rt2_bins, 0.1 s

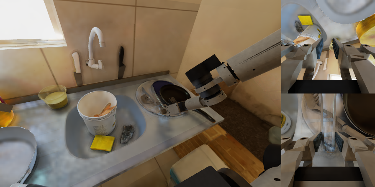R 481 -340 29, 59 -2 -81, -1 -100 1, 33. L 512 237 219, 45 -29 -85, 47 88 -5, 23. Base. Head -24 39. Camera 159 -20 484, 69 -35 -63, -39 -92 8

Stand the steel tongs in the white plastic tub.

0 127 128 136 127 129 129 255 128 128 128 128 128 128 176 128 128 128 128 128
